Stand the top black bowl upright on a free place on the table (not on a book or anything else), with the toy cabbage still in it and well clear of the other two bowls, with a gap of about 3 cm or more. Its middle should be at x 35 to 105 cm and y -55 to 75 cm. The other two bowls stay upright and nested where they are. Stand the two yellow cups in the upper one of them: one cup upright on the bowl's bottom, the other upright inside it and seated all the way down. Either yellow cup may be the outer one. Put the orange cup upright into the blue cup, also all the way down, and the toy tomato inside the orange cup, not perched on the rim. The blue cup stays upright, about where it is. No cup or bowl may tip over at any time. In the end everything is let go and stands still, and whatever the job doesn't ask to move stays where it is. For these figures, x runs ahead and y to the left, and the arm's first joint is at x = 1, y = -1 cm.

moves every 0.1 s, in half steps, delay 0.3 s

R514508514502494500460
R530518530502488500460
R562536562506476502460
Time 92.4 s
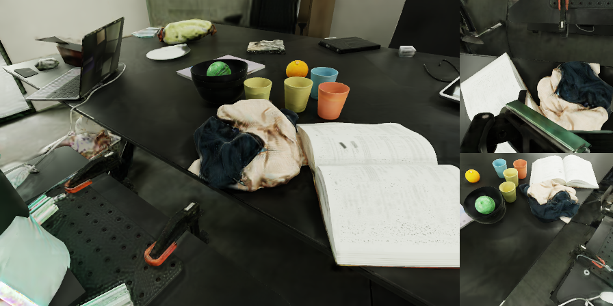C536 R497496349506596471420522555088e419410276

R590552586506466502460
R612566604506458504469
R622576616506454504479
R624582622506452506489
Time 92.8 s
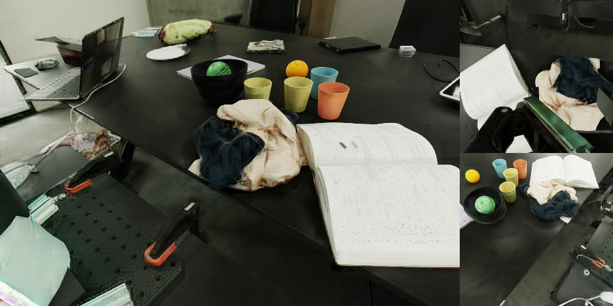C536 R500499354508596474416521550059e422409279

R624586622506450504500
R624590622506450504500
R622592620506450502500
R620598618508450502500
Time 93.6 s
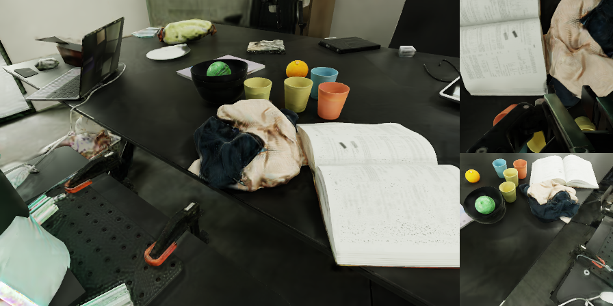C536 R531524384514598488401515508033e451411308

R610620608512452504500
R604622606512454506500
R598622604512456506500
R582600588512464504500
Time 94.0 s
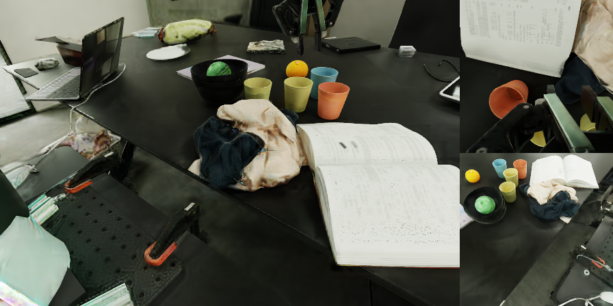C536 R545541397515599495402514484033e465420322

R566576572512472504500
R544542552510482502500
R528514538508490502500
R518496528506496502500
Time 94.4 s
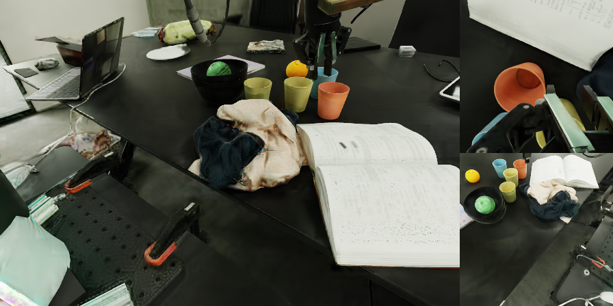C536 R556558408513599501407512465033e478433332

R510490522506498502500
R508492516
R504494510
R504498506
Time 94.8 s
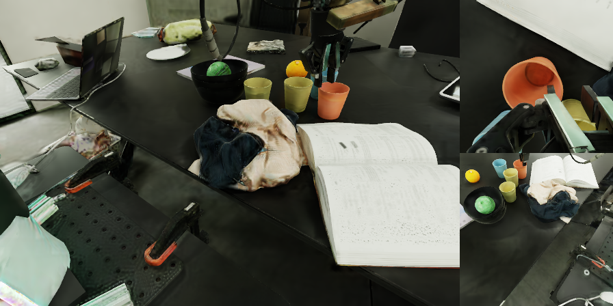C536 R560563412513599503409513460033e482439335

R504500504
hold
hold
hold
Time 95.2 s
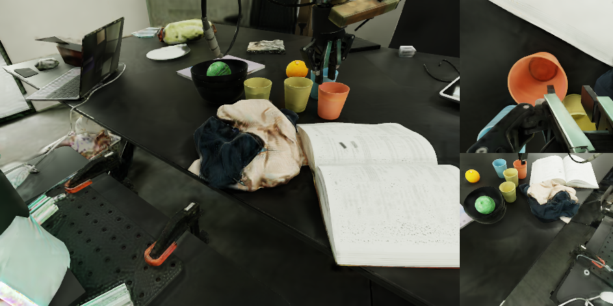C536 R561562414512599505409513460033e483439334

hold
hold
hold
hold
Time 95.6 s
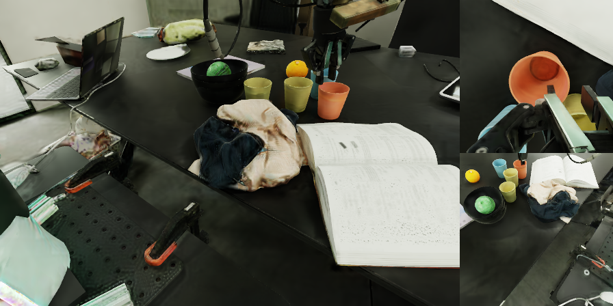C536 R561562414511599505409513460033e483440335

R504518500498500496500
R508536502498500492500
R510548504498500492500
R514552508498500492500
R516546508500500492500
R518540508500500492500
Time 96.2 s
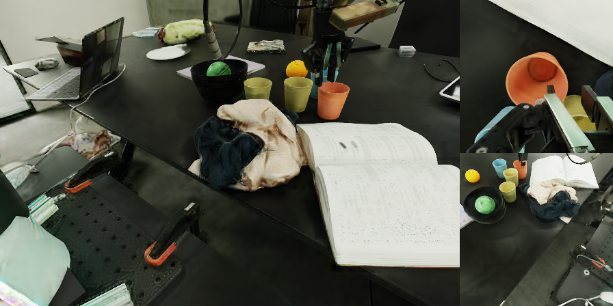C536 R561564414511599505409512460033e484441335

R518526506500500490466
R516514506500500490466
R508502502500500492469
R500496498502500496479
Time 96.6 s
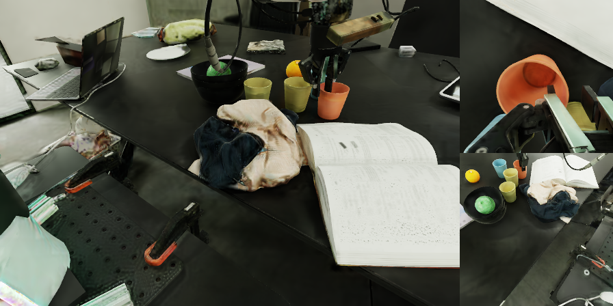C536 R561571414510599504409511459032e486444337

R500494498502500496490
R498496496
R494478498502500498500
R492456498502500502500
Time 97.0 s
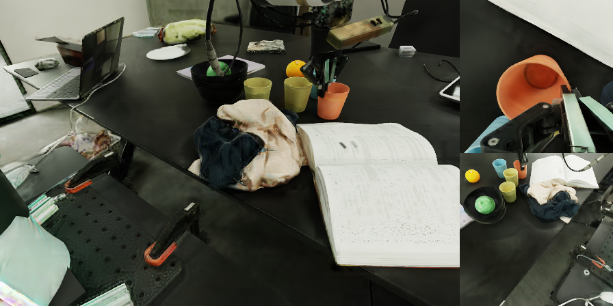C536 R561572415510599505409511459004e486445337

R494416502502500498497
R498380504500500496497
R500356524
R498348544
R500372580
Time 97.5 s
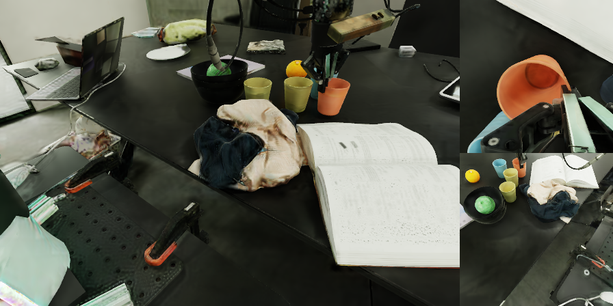C536 R561567416510599506409512460003e485443336

R504404608
R508460626
R513508636
R518544612498506498497
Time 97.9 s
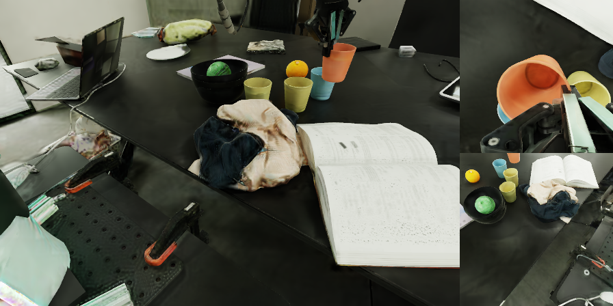C536 R562546423511599506410512458003e482439335

R524558588498506496497
R526546554500506496497
R524524530500506494497
R520504514498506494497
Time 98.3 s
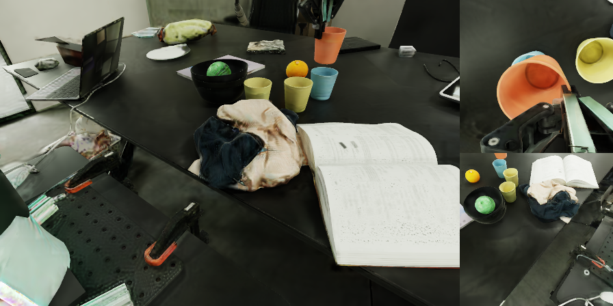C536 R560543439509599506410511457003e483448343

R514492508498506494497
R510490506498506494497
R508494504498506494497
R506500502496504494497
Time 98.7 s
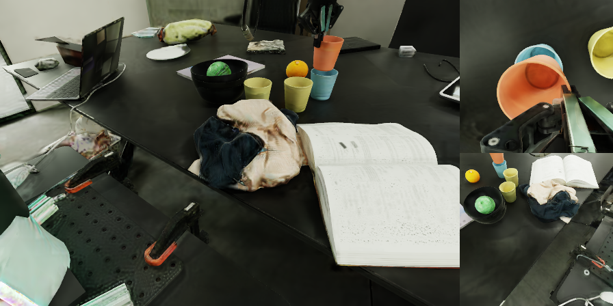C536 R562548444509599506410511458003e485456347

R504504500496502494497
R504504500
R504502498
R504500498
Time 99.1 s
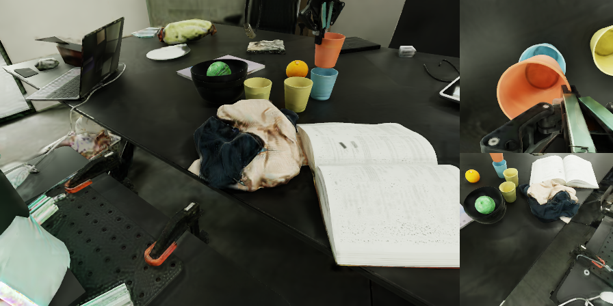C536 R563547445510599506409512459003e484457347

R504498498
hold
hold
hold
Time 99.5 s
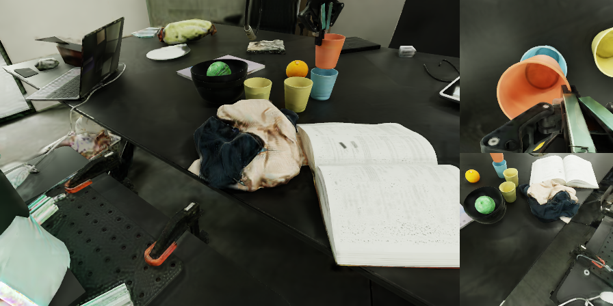C536 R563548445512599505410513459003e484457348

hold
R500526500502502500497
R502550500
R506572502502502496497
R510586504500502494497
R510580506
R508568508
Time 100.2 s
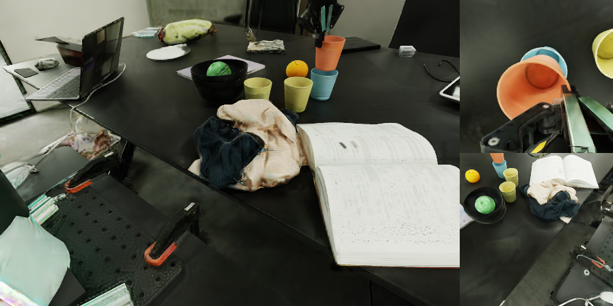C536 R564550444512599504409513460003e484458348

R506552512504500498497
R506542514
R498526506504498502497
R492512502
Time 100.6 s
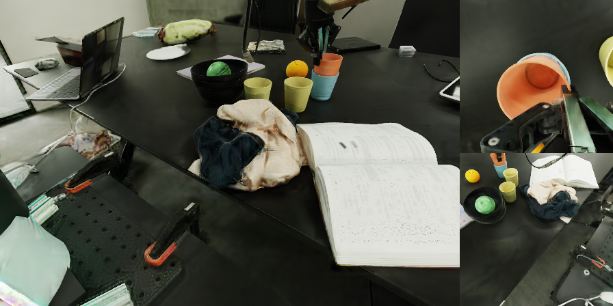C536 R564562444513599503409513460003e485464350

R492502502504498504530
R494498502504498502530
R494498502504498502529
R494498502504498502519
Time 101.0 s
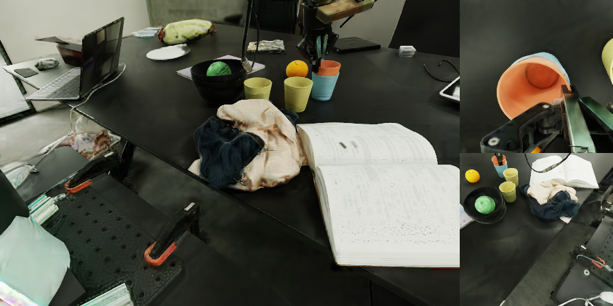C536 R564566444513599503409513460004e486466350

R494498502504498502509
R494498502
R492498500
R492500498
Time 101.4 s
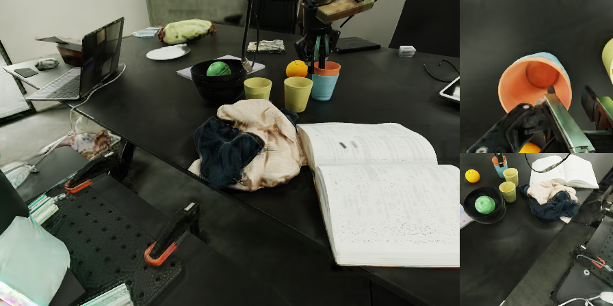C536 R564566444513599504409513460034e486466350

R492500496
R494498496
R496496496
R496496498
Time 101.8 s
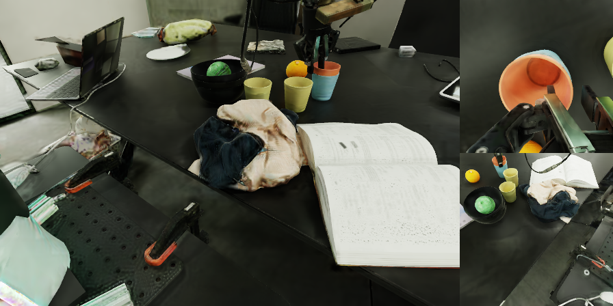C536 R564566445513599505409514460033e486466350

R498496500
hold
hold
hold
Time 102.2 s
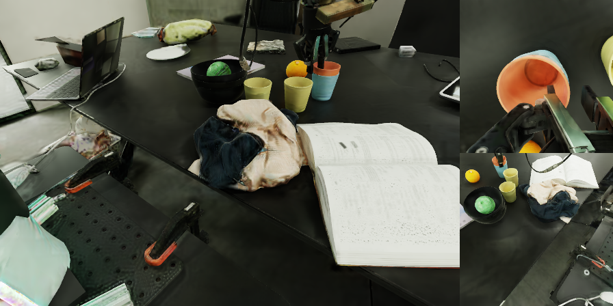C536 R563566444512599505410513460033e486465350

hold
R496480502500500502500
R492458504500500506500
R484432506496500510500
R478412502492502512500
R442416514490502516500
R406430526488500520500
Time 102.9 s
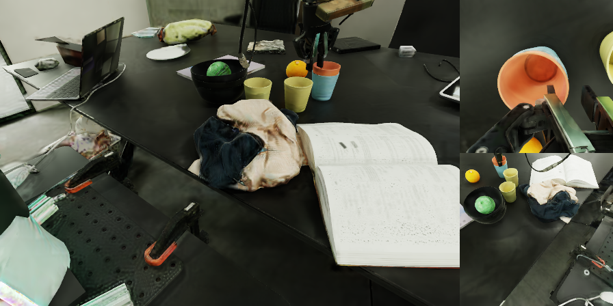C536 R562564445511599506409513459033e486463349

R372458536488500522500
R354478543486502520500
R348496543486504520500
R348504541484506520500
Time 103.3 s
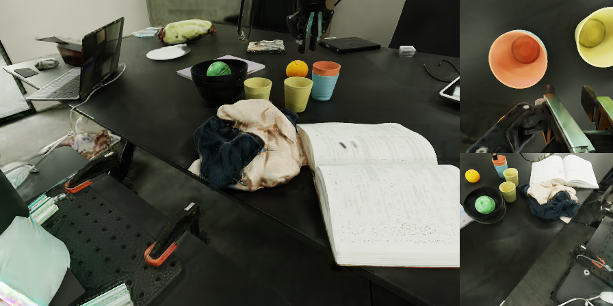C536 R553552447502600503409503458033e484460349

R358510537484506520500
R368514535484506520500
R404516530488508514500
R434520526490508510500
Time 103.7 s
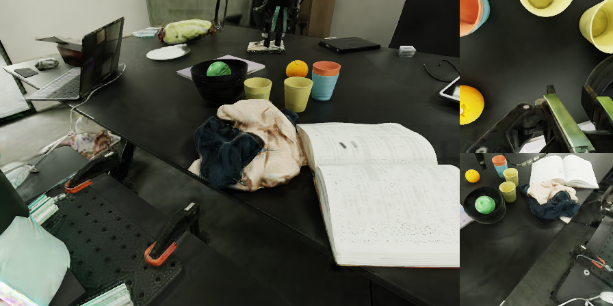C536 R529550454491600498410491456033e478458353

R470518516492508506500
R492514510494508504500
R504508508496508500500
R508506506496508500500
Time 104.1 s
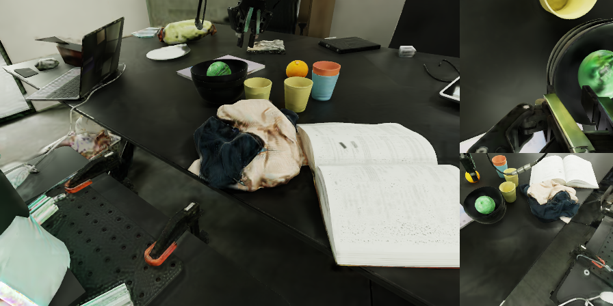C536 R512552458483598493412481457033e475459356

R508504506496508500500
R508504504496508500500
R508504508498506498500
R508498512
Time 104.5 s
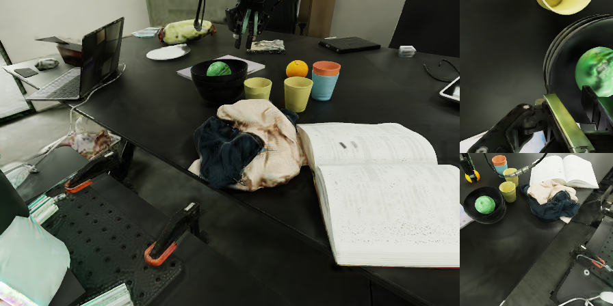C536 R511553459481598493412480457033e474461357

R508492512
R506488508
R506488504
R506494500
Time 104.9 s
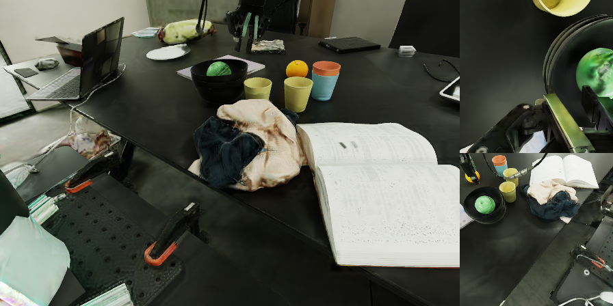C536 R511554459480598491411479460033e475463357

R506500496
R504502494
R504504494
R502502496
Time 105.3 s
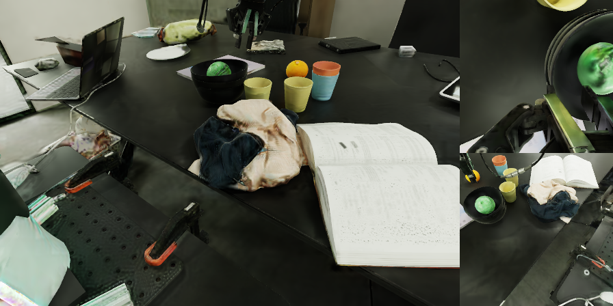C536 R511553460481598492411479460033e474464358

R500502496
hold
hold
hold
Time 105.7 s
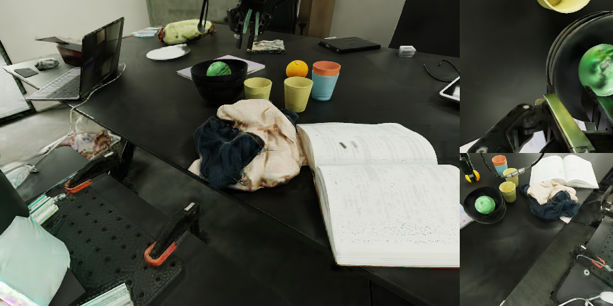C536 R512553460481598492410480460033e474464358

hold
hold
hold
hold
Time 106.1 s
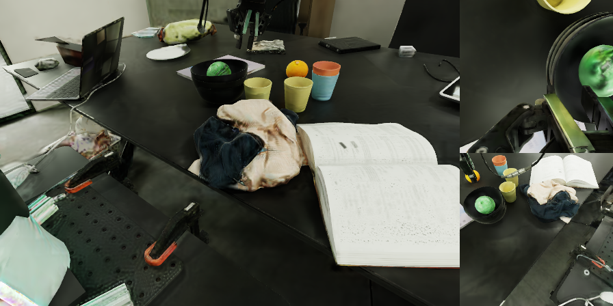C536 R512553460482598492411480460033e474464358

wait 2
R502526498500500498500
R504554498500498494500
R506574504
R506586512
R504582516
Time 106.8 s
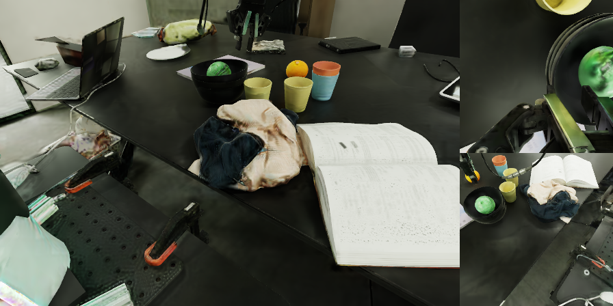C536 R512554459482598491411480460033e474464358

R504576518504500500500
R498548514504502502466
R494522510504502504466
R496504510504502504469
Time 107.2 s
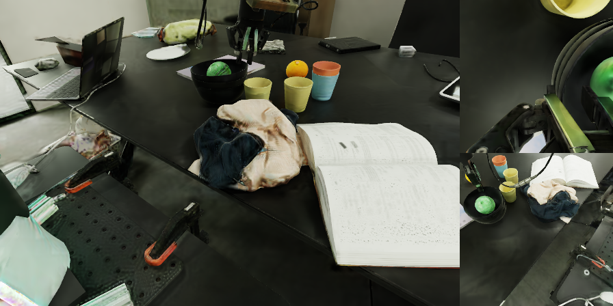C536 R512565458484598490411481459033e475467359

R498498510504502504479
R498498510504502504490
R498498510504502504491
R498498510504502504491
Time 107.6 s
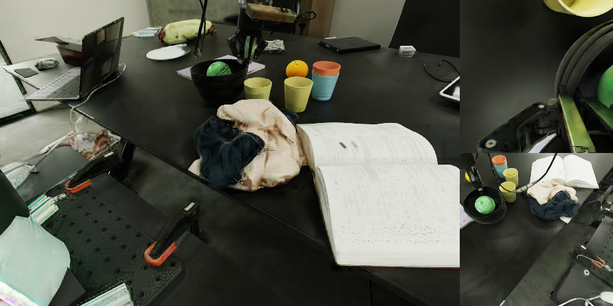C536 R511570458483598490411480460010e475470359

R498498510504502504491
R498498510504502504519
R498498510504502504519
R500490508502502504519
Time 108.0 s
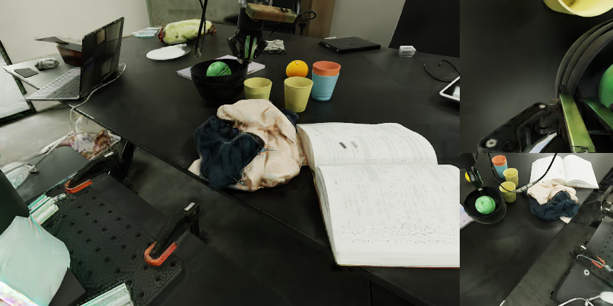C536 R511569458483598490411480460009e475470359

R498480506502500506510
R500476504
R500474500498498502500
R498484496
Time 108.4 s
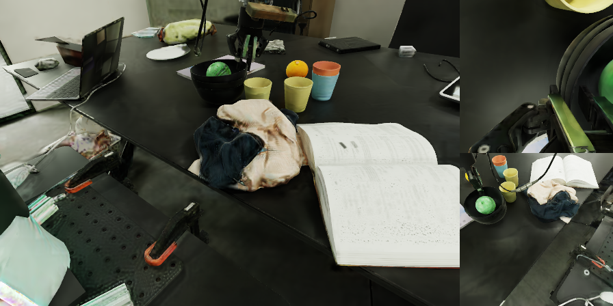C536 R511568459482598492410480460027e475470359

R496494496498498500500
R494498494496498500472
R494500492496498500472
R494498492496498500475
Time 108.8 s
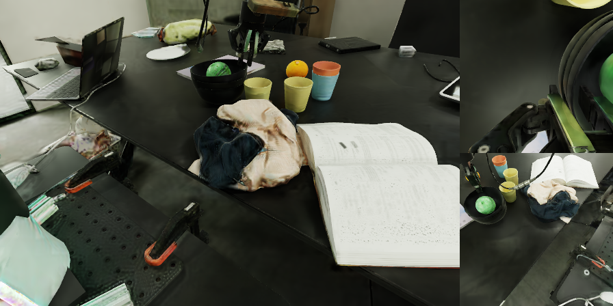C536 R512566460482598493410481461028e475470359

R494498492496498500485
R490486488496500504495
R484474484496500506500
R486468486496500504500
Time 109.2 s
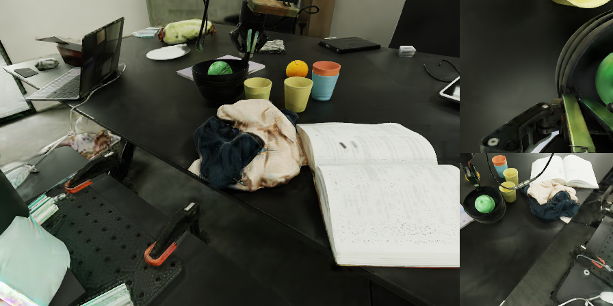C536 R512565461482598493410481461004e475469359

R492462488
R496472492498500500496
R500482494
R498492494
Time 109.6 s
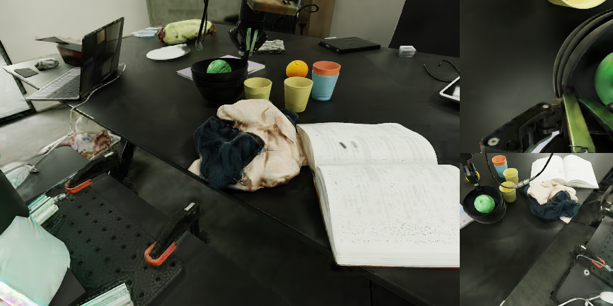C536 R512564460481598493410480461004e475469359

R498496492
R498496492
R498496492
R498496492
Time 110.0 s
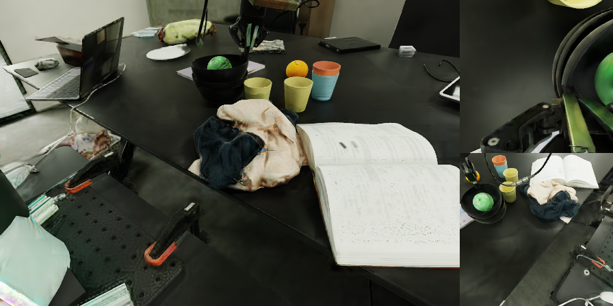C536 R512562460482598493410480460004e475468359

R498494494
R500494496
R500494498
R500494498
R502496500
hold
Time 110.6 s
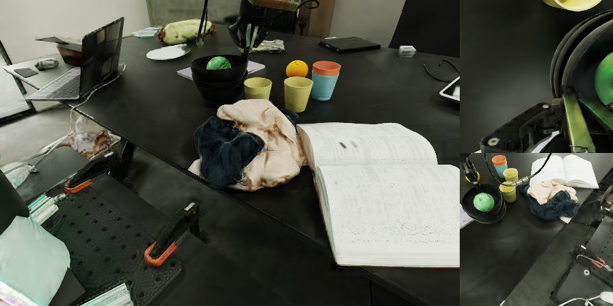C536 R511562460481598492410479460004e475468359

hold
hold
hold
R492480496
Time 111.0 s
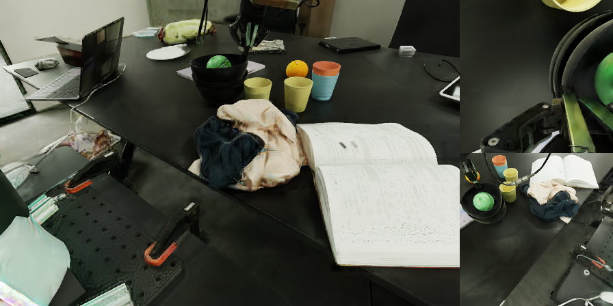C536 R512561460481598492410479461004e475467359

R486460492498502502496
R474434496
R464414502502500500496
R430422506
R400438504500498500496
R368466499
R354490499
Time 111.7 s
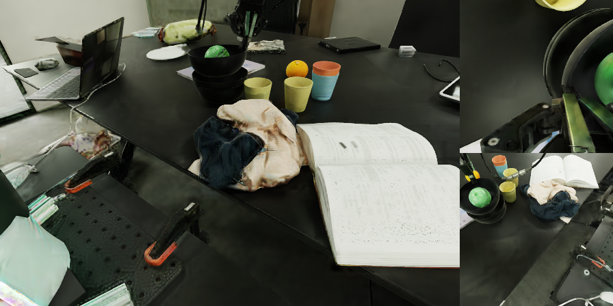C536 R510552460481598492410480461004e474463358

R348508499
R350518499
R356528497504502496496
R364536499504502494496
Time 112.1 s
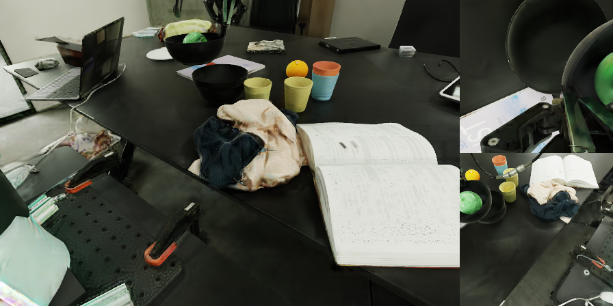C536 R492545462481598491411479461004e468454357

R374554500504502494496
R384570500504500494496
R412594500504500494496
R436610500504500494496
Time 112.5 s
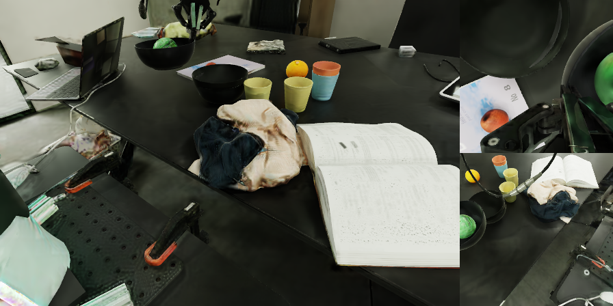C536 R471549463482598491410479461004e462448357

R470608508504498496496
R492602518506496496496
R506584522506496496496
R508566522506498496496
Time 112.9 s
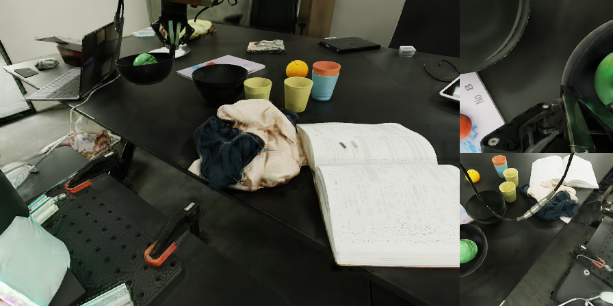C536 R456561462482598490410480461004e457449359

R502538518506498498496
R496516512504498500496
R496506512
R496504512
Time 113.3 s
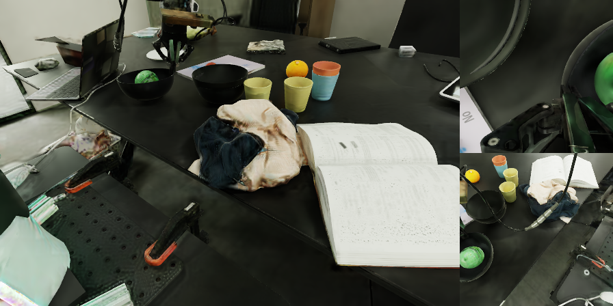C536 R455572462482598490410479462004e458454361

R496504512
R496504512
R496504512506498500530
R496504512506498500530
R496504512504498500528
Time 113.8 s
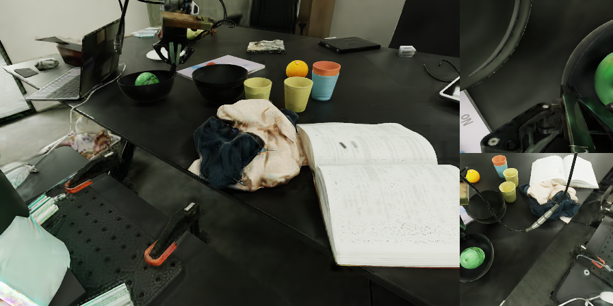C536 R455573462481598490410479462004e458454361

R496504506504498500518
R498506504502498500509
R498506502
R498506500
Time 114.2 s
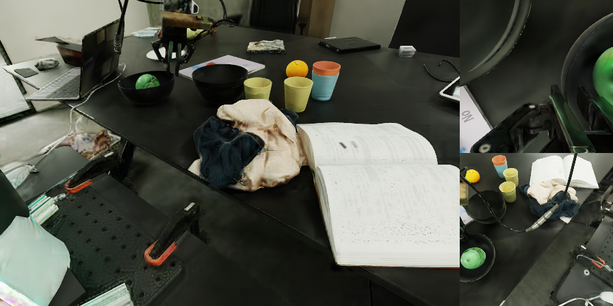C536 R455573463481598491410479461029e458454361

R500506500
R500506500
R502504500
hold
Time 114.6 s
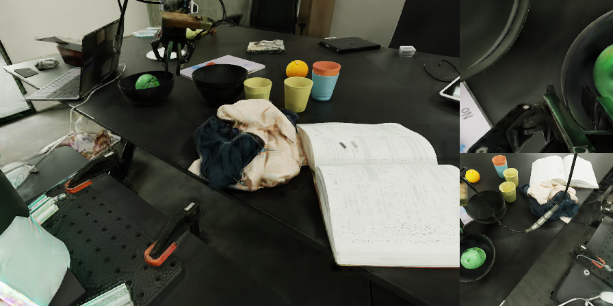C536 R454573463482598492410480461034e458454361

hold
hold
hold
R506476492498500498500
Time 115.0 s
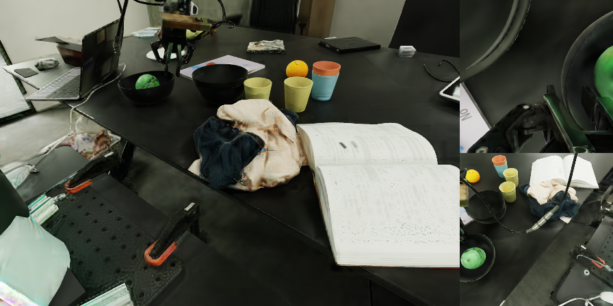C536 R454573463481598492410480460034e458454361

R510454484498500496500
R520428484502500492500
R528406480504498488500
R562408448504500484500
R594420418504500480500
R624444390504502480500
R638462377504500482500
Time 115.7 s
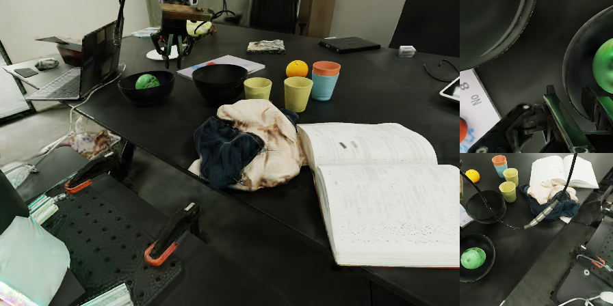C536 R456566465484599495410483459034e458450359

R642478369504500482500
R638484369504500480500
R632490371506500480500
R626492374506500480500
